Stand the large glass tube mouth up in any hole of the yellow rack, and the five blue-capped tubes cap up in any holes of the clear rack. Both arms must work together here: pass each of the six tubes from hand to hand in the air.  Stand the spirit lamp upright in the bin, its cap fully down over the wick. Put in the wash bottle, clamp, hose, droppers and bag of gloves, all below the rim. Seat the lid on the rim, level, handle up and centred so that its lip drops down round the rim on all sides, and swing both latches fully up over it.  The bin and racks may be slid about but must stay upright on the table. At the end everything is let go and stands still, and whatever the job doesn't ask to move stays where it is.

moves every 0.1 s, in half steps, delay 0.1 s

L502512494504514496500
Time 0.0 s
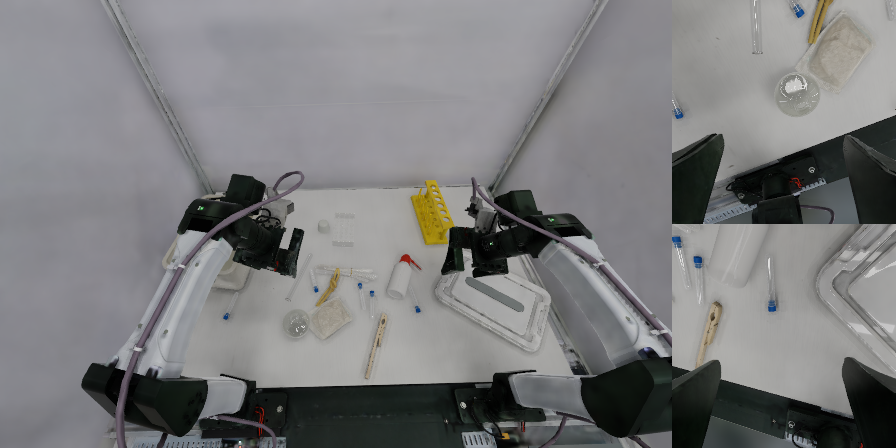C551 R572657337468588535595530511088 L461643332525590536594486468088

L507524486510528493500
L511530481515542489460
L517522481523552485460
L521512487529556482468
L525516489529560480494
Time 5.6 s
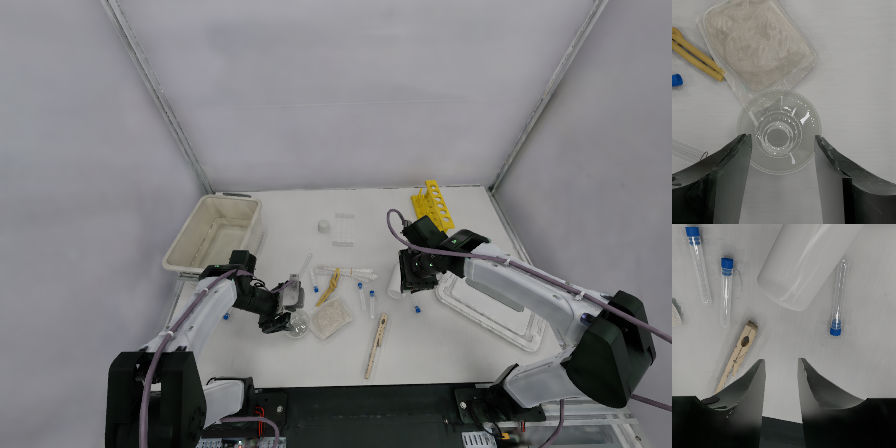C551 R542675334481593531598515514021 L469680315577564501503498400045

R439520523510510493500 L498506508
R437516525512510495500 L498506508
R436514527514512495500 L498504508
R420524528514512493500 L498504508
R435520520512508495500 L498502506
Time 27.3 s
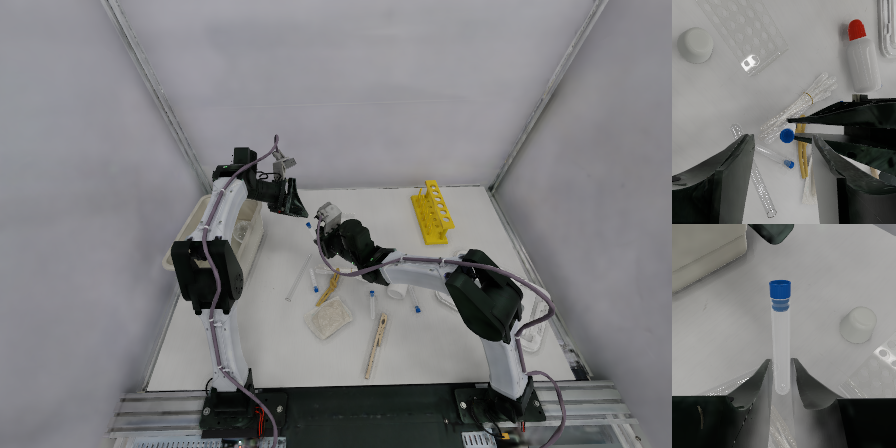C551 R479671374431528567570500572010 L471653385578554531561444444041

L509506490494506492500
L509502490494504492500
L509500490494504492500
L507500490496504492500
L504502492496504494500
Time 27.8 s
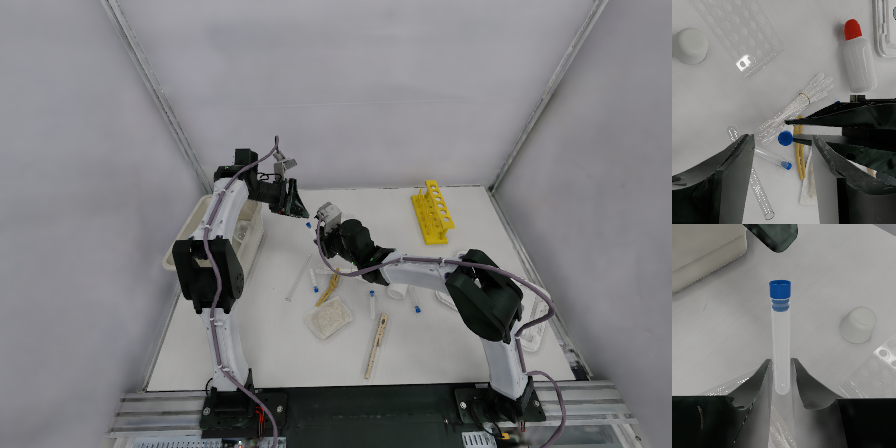C551 R479671374431528567570500572010 L472654385580553530559442444041

L502504494
L500504496
L498504498
R500506498
R500506498
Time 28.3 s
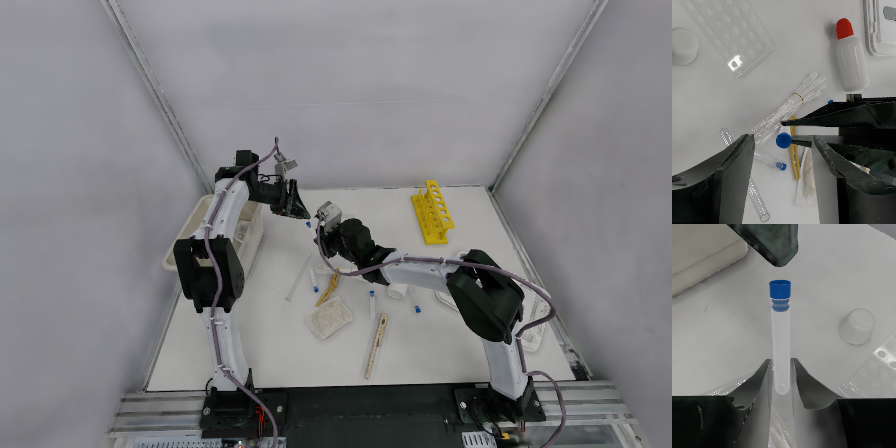C551 R479670374431528567570500572010 L472654384581551528557439445041

R500506498
R500506498
R500506498
R500504498
R500504498
R500504498
R500504498 L500508496
R500504498 L505516490500500500500
R500504498 L507524486498500498500
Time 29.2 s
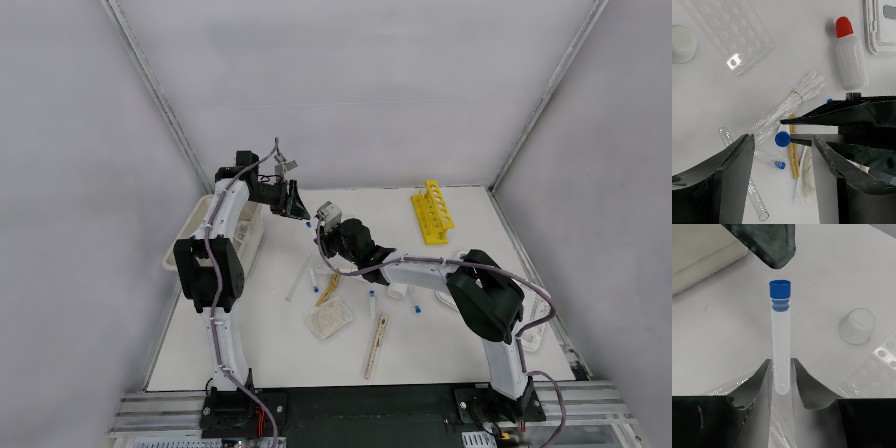C551 R479671374431528567570500572010 L472656383581551527557438446041

L509516486
L510496493508500498500
L510480497512500499500
L514474495514500499500
R498496502 L519478491514500499500
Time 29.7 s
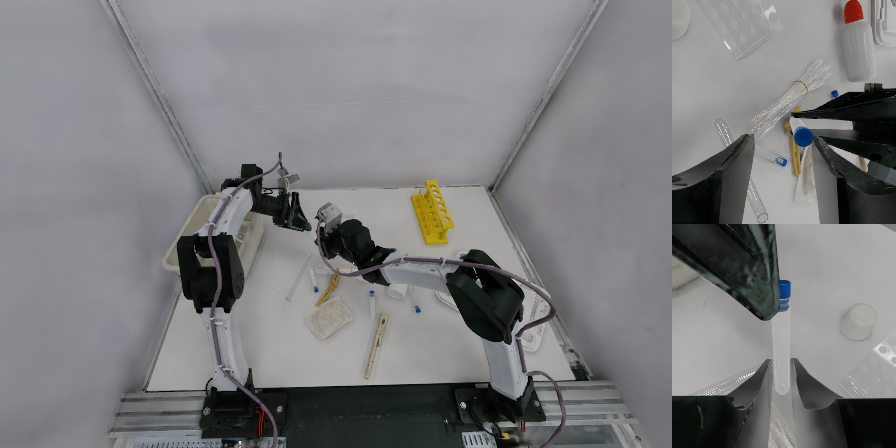C551 R479672373431529567570500572010 L473664381582553523556435449041

R498496502 L521484487512500499500
R498496502 L523484491512498499500
R498496502 L518478497512498499500
R498496502 L514474501512498499500
R498496502 L510468505514498499500
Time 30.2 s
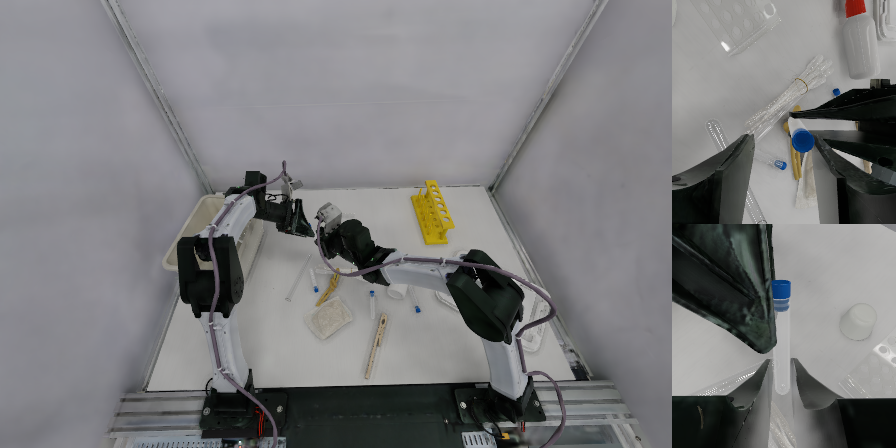C551 R480672373431529567570500572010 L475668378582552523556435449041

R498496502 L510466503512498499500
R498496502 L508466500510498501500
R498496502 L508462500510498501500
R498496502 L508462500510498501500
R500496502 L508464500510498501500
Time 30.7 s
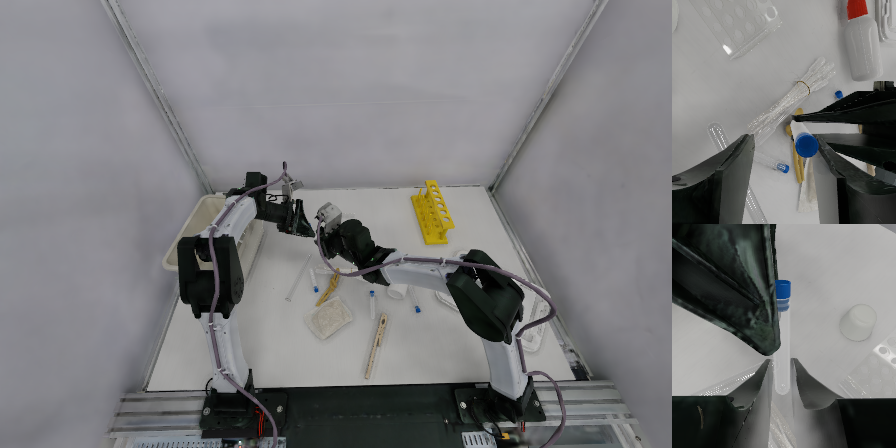C551 R479671374431529567570500572010 L476669378582552524556435448041

L506466500508498500500
L504480500506498500500
L500498502500498500460
L498512502498498502460
L498514502496498502475
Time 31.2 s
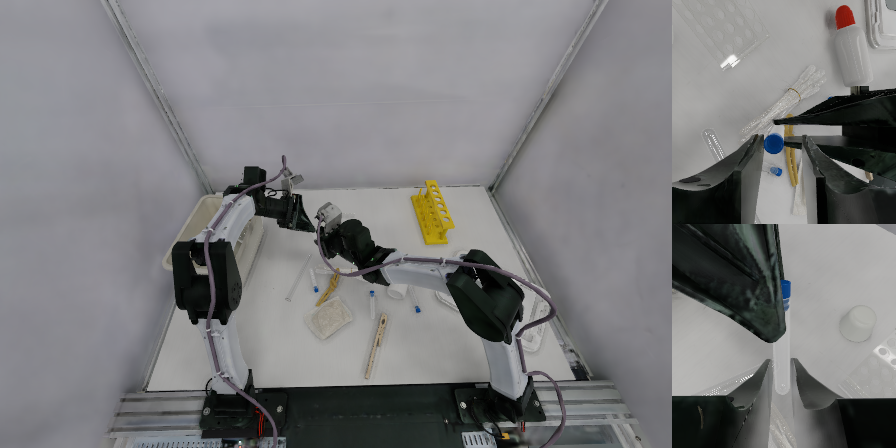C551 R479671374431528567570500572010 L476662378582550528556439444019

L502510496494500498490
L502510496494500498490
L502510496496500498490
L502510496
L502508496
R498496502500500502524 L500504498
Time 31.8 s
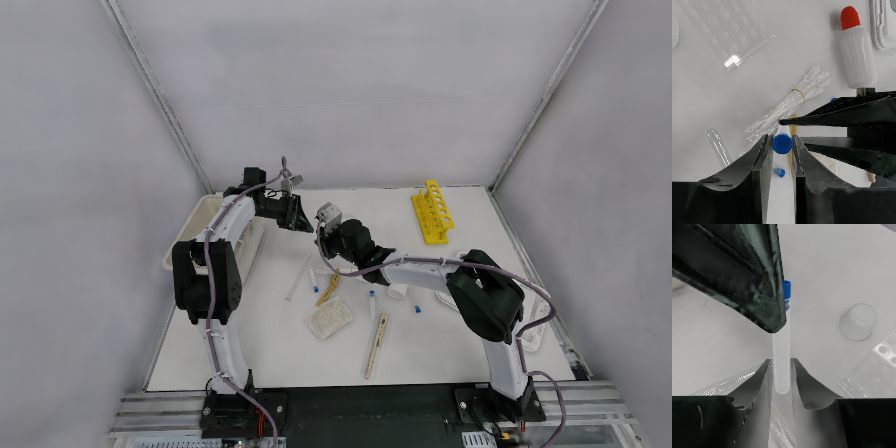C551 R480672373431529567570500572010 L476663379582550528557438445011

R498496502500500502524 L500504498
R498496502500500502522 L500504498
hold
hold
hold
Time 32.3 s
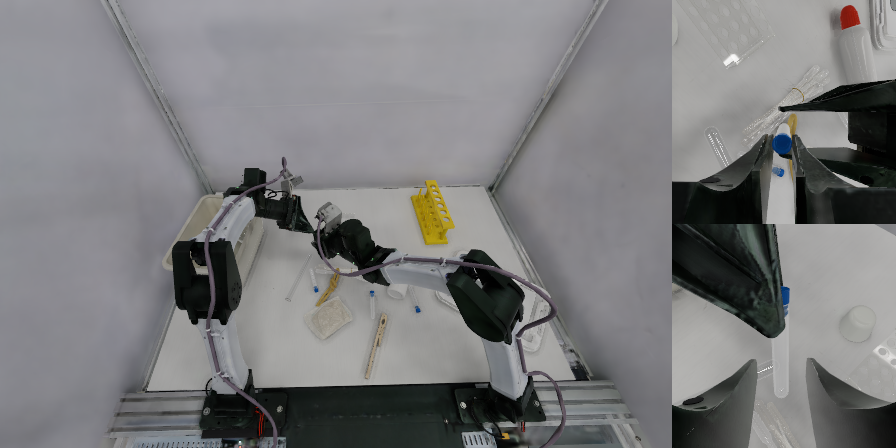C551 R479671374431529567570500572033 L476664378582550528557438446011

hold
R513484485
R526470469
R526472469 L517500527509500511490
R524482473 L533498552519500521490
R515504485 L535496560521498523490
R513532489492500492500 L536486578530496530490
R511538489492500492500 L529480590536490532490
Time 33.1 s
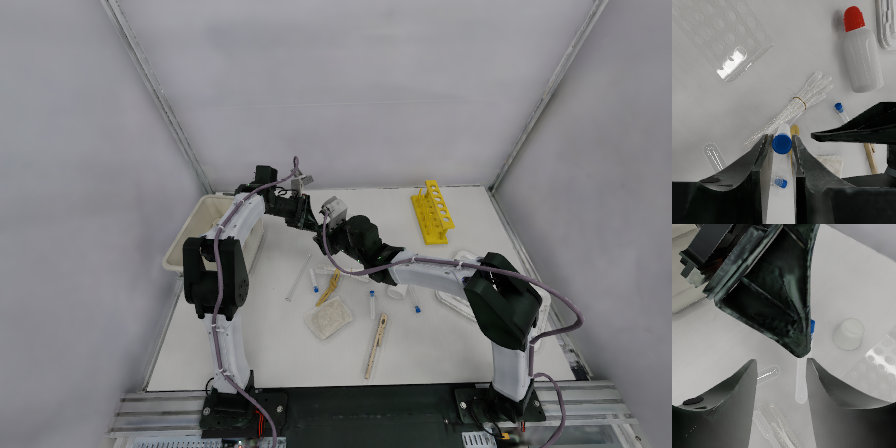C551 R481662372430524568570500572033 L483665381580554525557442442011

R511538487492500492500 L515478589534488530490
R511534489492500492500 L521480593536488532490
R506522492494500494500 L525480598538486536490
R502508496 L517480587534486532490
L521486587536488534490
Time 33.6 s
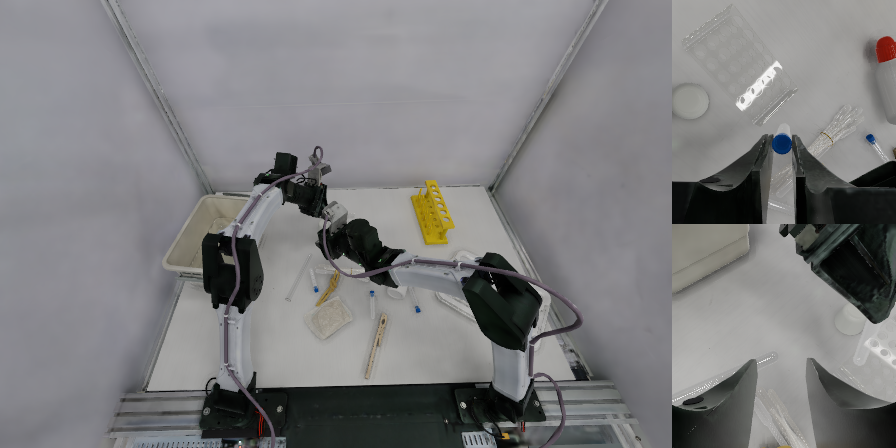C551 R483667370431528567570500572033 L491664394572560535565461435011

L519490587536488536490
L509490585536488534490
L504506574534488534490
L497516558532488532490
L493514560532490530490
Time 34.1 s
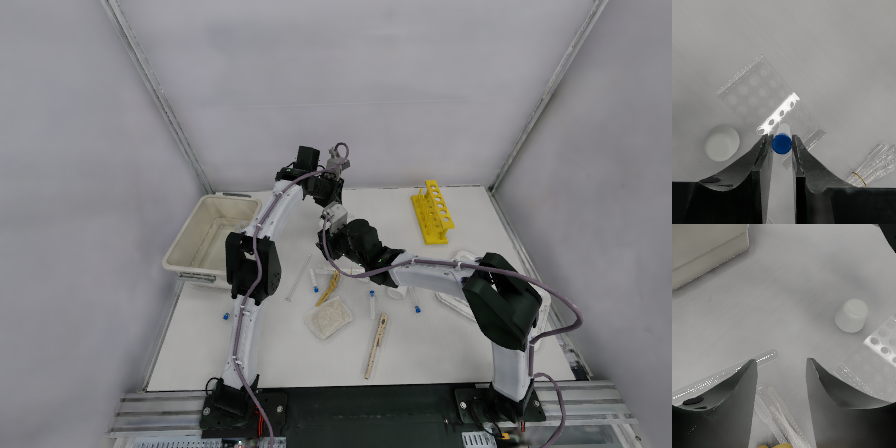C551 R483667370431529567570500572033 L498666404562565544570480432011

L493506562535490526490
L491500554531492520490
L487490547527492516490
L488490541523492511490
L490496537520492509490
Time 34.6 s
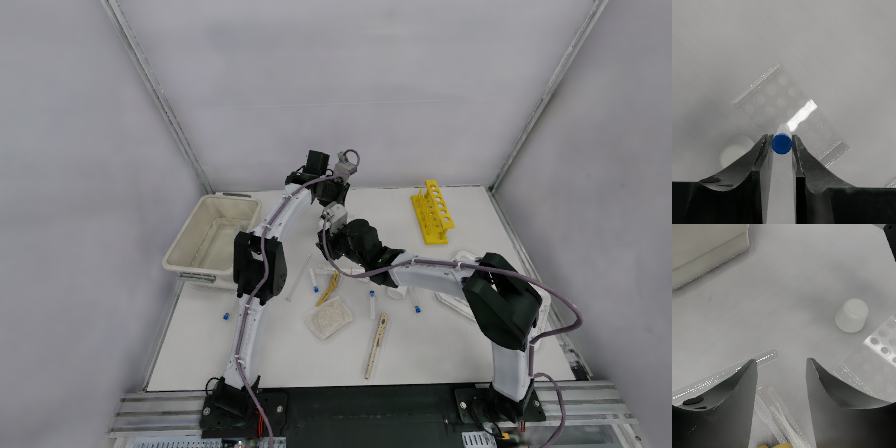C551 R483667370431529567570500572033 L500670407555567550572492431011

L492502534518494507490
L494506530516494507490
L496508530516494507490
L498506530516494507490
L498502532516494505490
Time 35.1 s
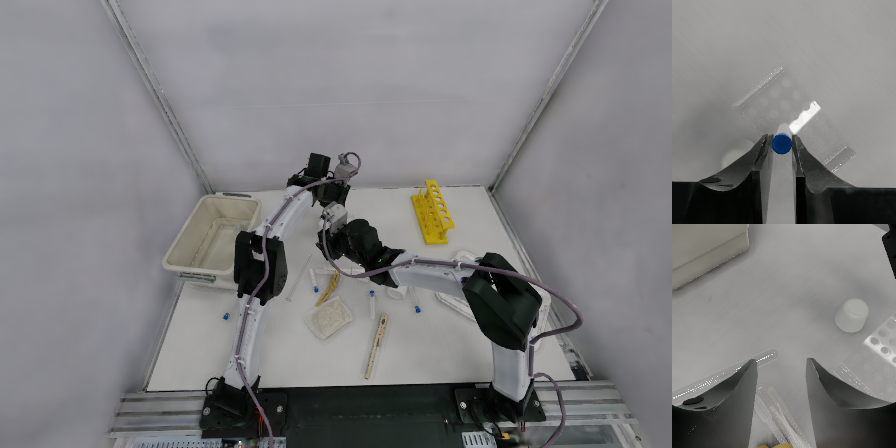C551 R483667370431529567570500572033 L500673408554567551572494431011

L494500532516494505490
L492496530516492505490
L488494529514492505490
L488490527514492505490
L488486527514492505490
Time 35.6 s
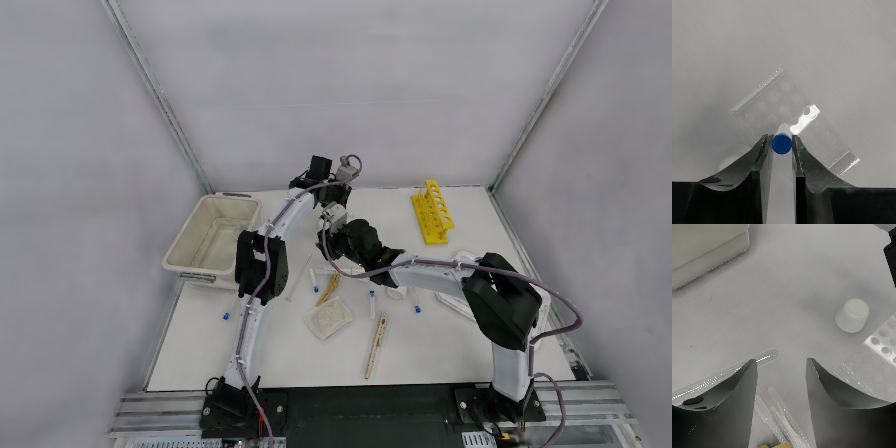C551 R483667370431529566570500572033 L501675408554567551572494431011

L490486528514492505490
L491488524514494505490
L493490518510496505490
L495492510506498502490
L498494504
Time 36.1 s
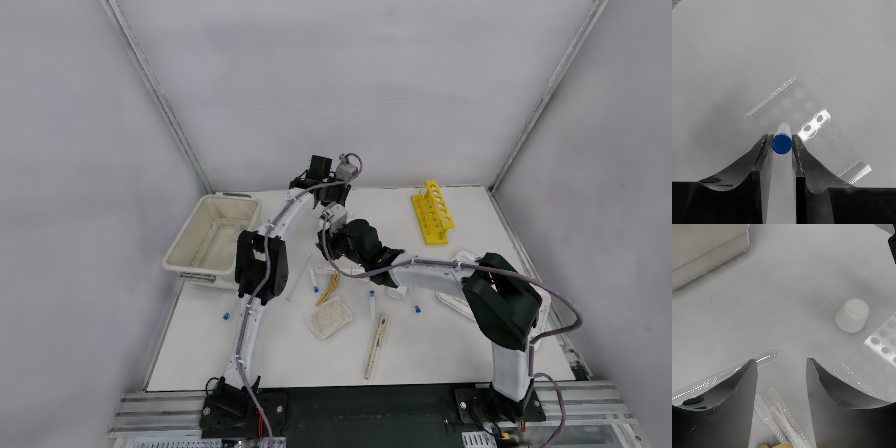C551 R483667370431529566570500572033 L500674411552565556574499433011

L500496502
L502496500
L502496500
L502496500
L502496500
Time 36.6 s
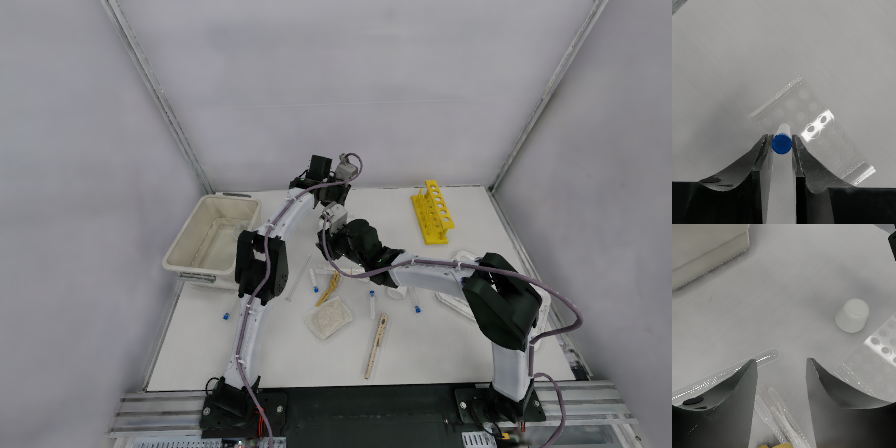C551 R483667370431529566570500572033 L499674412551565557575500433011

L502496500
L502496500
L502496500
L502496500
L502496500
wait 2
L500504496
L500504496
L500504496
L500504496
L500504496
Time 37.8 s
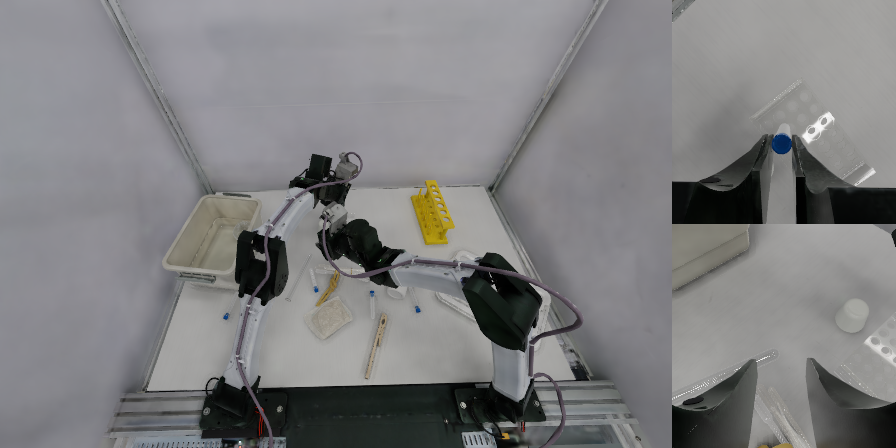C551 R483667370431529566570500572033 L500673412551564557574501433011

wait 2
R515504475 L500504496
R531508450 L502506494
R537514440 L502508494
R540518432 L502510492
R540522434 L504508492
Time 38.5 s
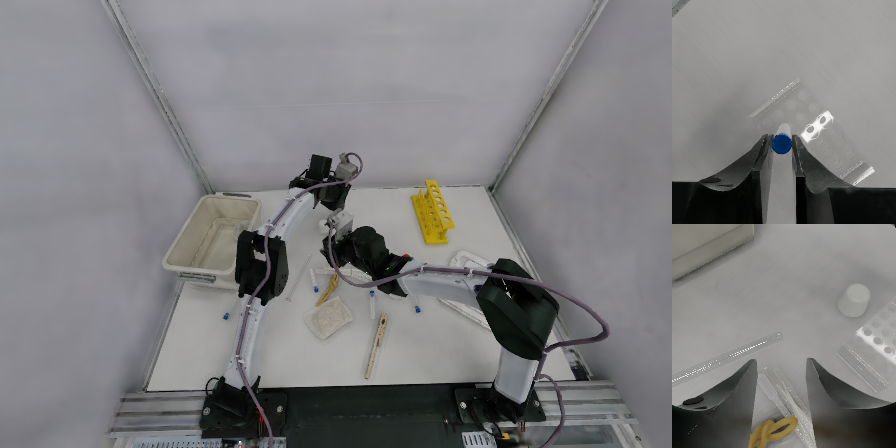C551 R487667363431529566569500572033 L500674412551565557574500433011

R541528440 L504502494
R542528436 L504494498
R542524436 L504492500506500498490
R541526440 L502490502506500498490
R528522464 L502490504508498498490
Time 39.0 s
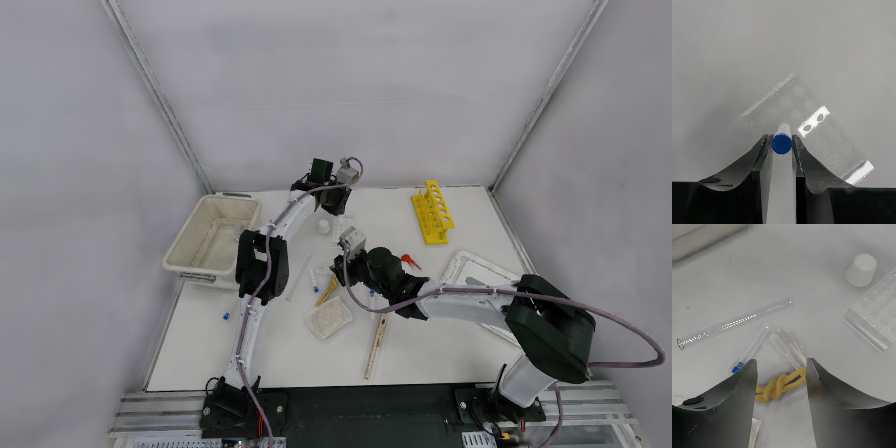C551 R495669350431529566569500573033 L500678410551567554574499433011

R515518487 L502488504508498498490
R508520500 L504492504508500498490
R508526500 L502492504508498498490
R508528498 L502500506510498499490
R508530498 L502512506508498498490
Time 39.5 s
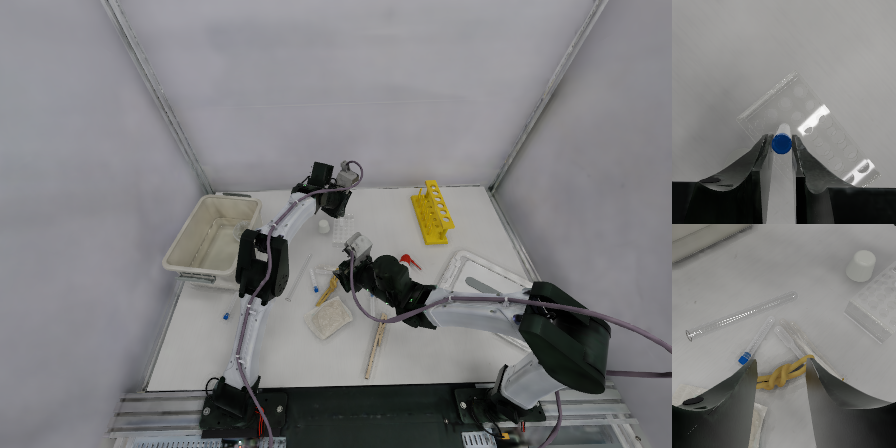C551 R496668347430526567569500572033 L500681410551567554574499433011

R506528498 L502506506508498498490
R504522500 L500502504506498498490
R502516500 L498504500
R502516502 L496504496
R502516500 L496504494
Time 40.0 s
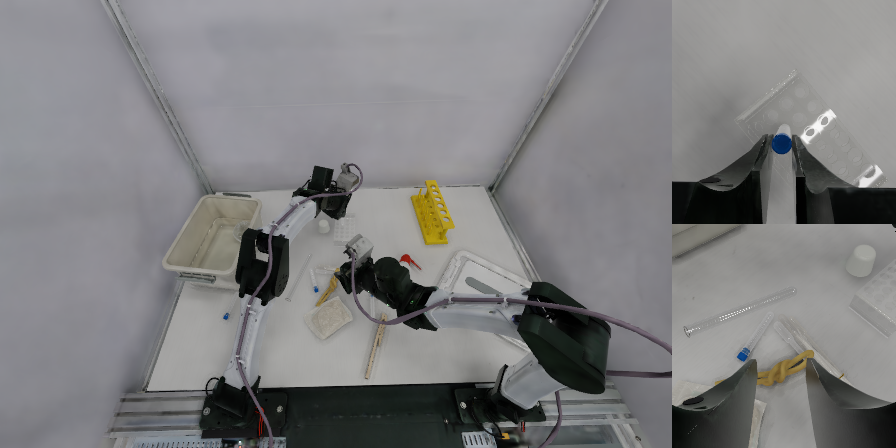C551 R497669346431527567569500572033 L501683412552564557574500432011

R500514500 L494504492
R500510500 L494506492
L494504492
L494504492498498502516
L494504492498498502516
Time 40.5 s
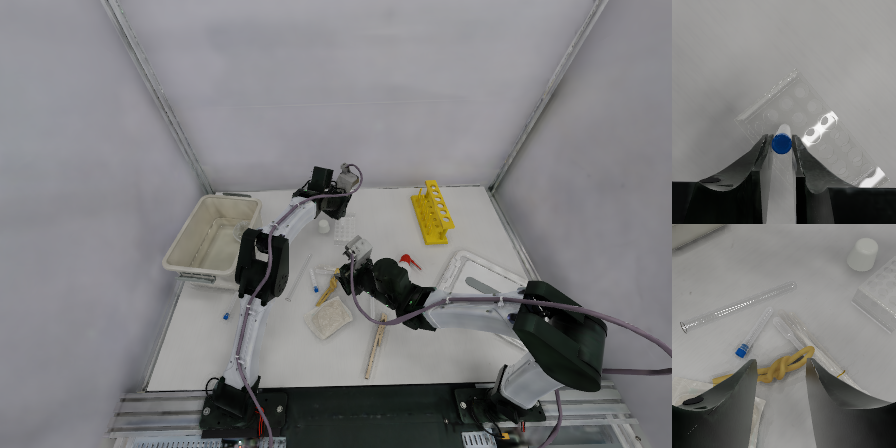C551 R497671346431528567569500572033 L501683412552563557574501432011

L494504492498498502514
L498490500
L502474508506498500500
L503472510508498498500
L503472510506500498500
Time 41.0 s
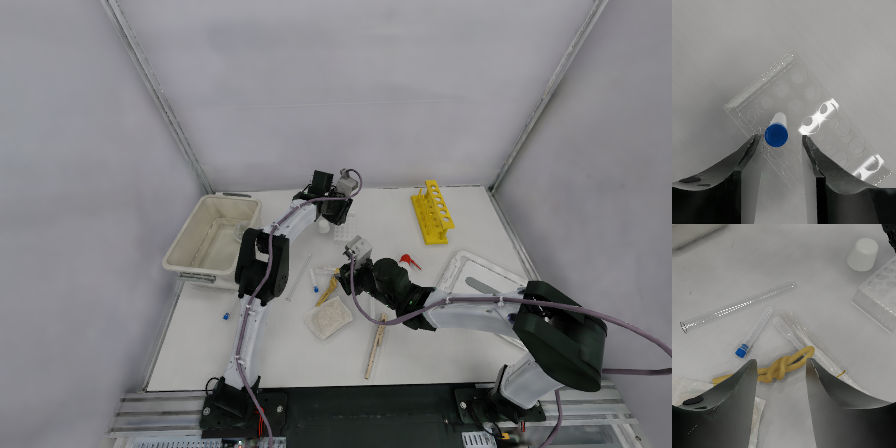C551 R497671346431528567569500572033 L500687409550567555574499433026

L503442510506500498500
L501412510506500498500
L502388508506500496500
L500410502
L468442490498510500536
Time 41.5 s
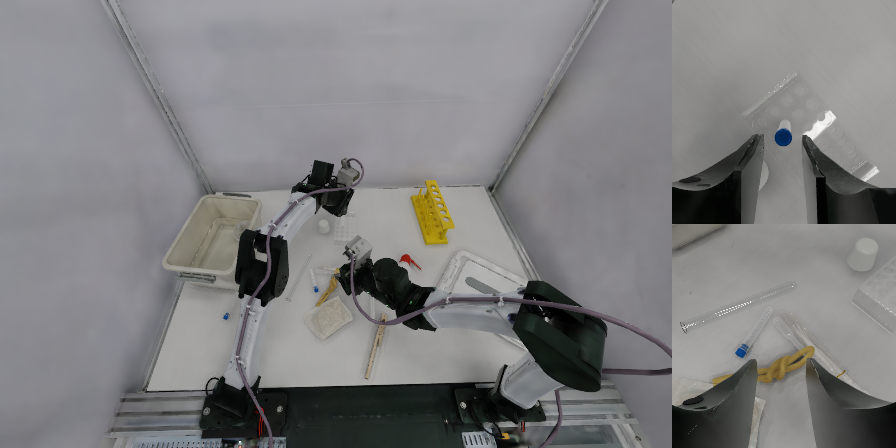C551 R497671346431528567569500572033 L501675412551564558574501433026

L439466483494520502536
L433482482494524502525
L425508486496528500500
L429528488500530500500
L443544485500534498500
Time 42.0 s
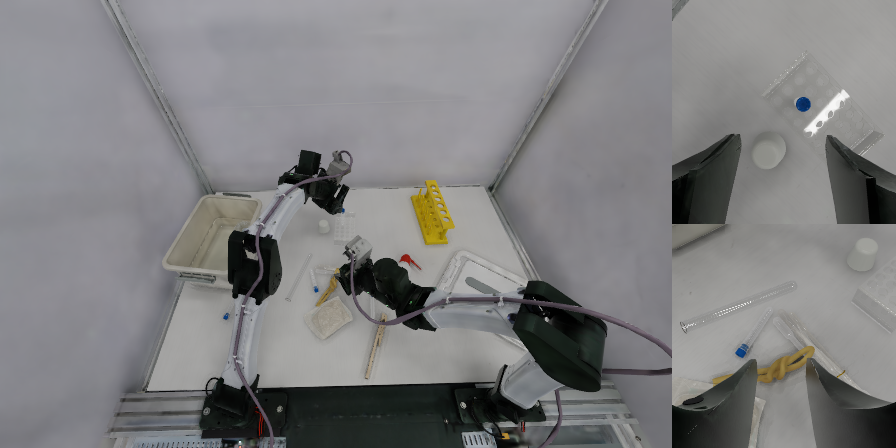C551 R497671346431528567569500572033 L492670410555565552569501427062

L465544482498530498500
L481548485500528496500
L489550487498526496500
L491558487496524496500
L488552493498520496500
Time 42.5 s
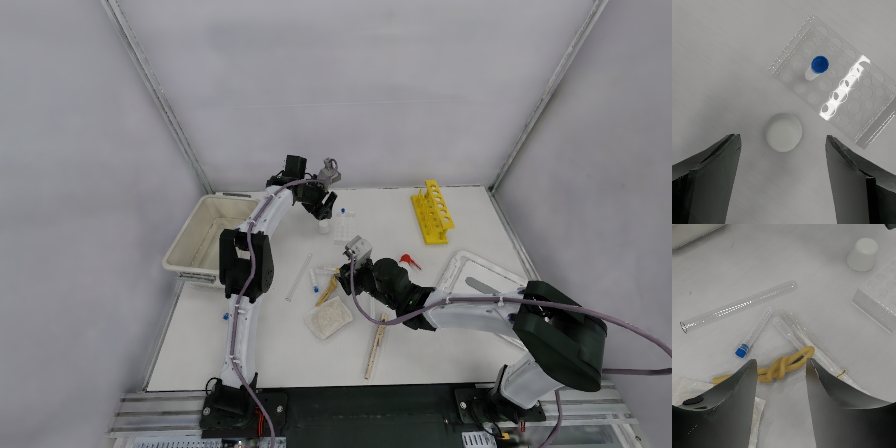C551 R497671346431528567569500572033 L486675409561565545558502419062

L484558495496516496500
L484564493494514498500
L486566495492514496500
L488566495492514496500
L490572495492512496500
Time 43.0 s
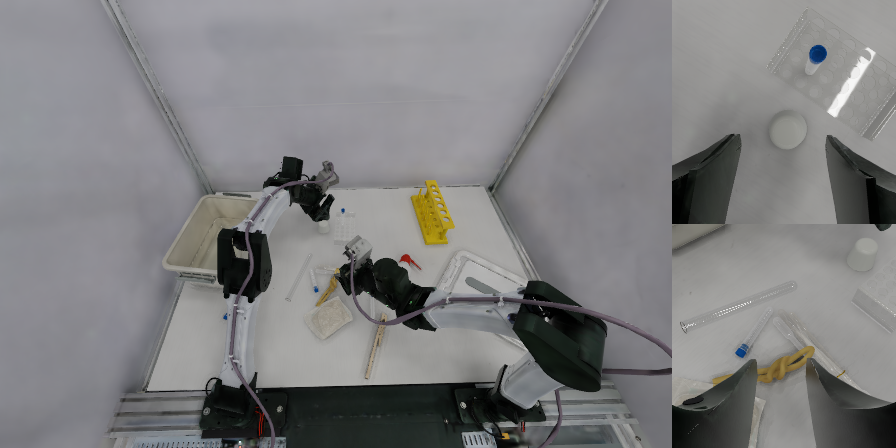C551 R497671346431528567569500572033 L485676408563564543553504415062

L488574495490512495500
L490570495490510497500
L492566496490508495500
L492562496488506495500
L492558496488504495500
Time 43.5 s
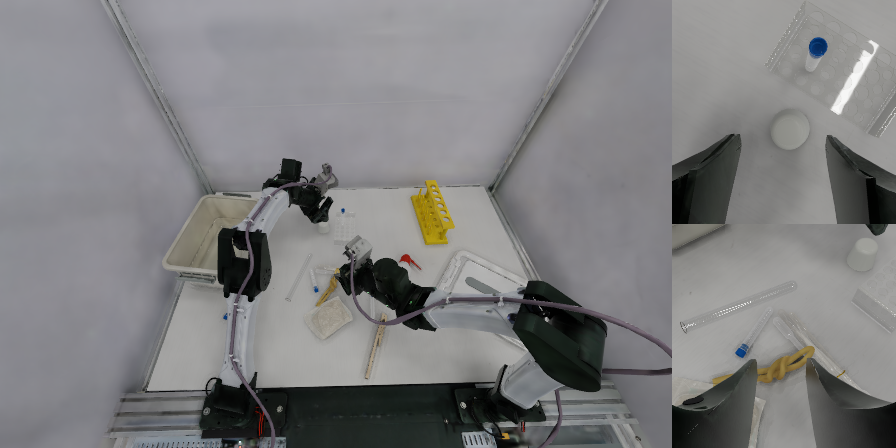C551 R497671346431528567569500572033 L484678408565564541550505413062

L492558496488504495500
L492552496490504497500
L494534496494502498500
L500512496
L504496498
